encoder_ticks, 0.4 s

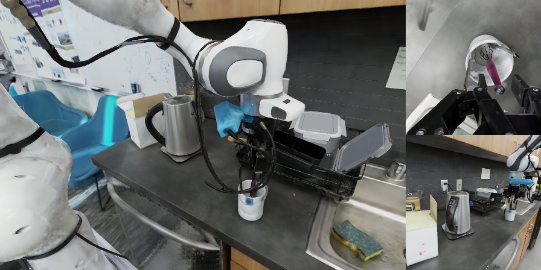R joints -34 -11 0 -140 0 129 21, 378 -255 148, -2 1 -100, 82 57 -1, 38. Camera -56 -413 500, 71 52 -47, 56 -82 -6
1662,1919,2047,455,2048,3514,2286,38

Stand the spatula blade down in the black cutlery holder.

1670,1864,2050,472,2047,3467,2275,38
